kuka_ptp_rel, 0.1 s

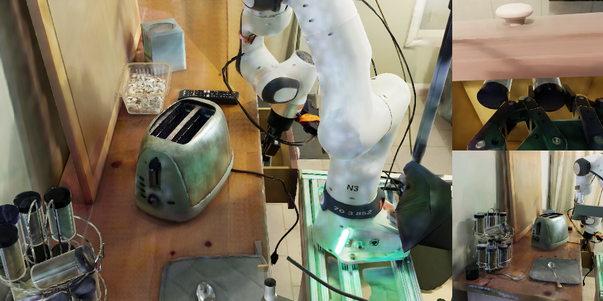R joints -34 33 -26 -140 93 156 -147, 188 -391 -149, 28 -3 -96, -2 100 -4, 45. Camera 213 959 874, 6 -80 -60, -100 -7 0

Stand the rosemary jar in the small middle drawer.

PTP_REL {A1 -0.08, A2 0.26, A3 0.06, A4 0.13, A5 0.22, A6 -0.06, A7 -0.21}
GRIP(4.6)
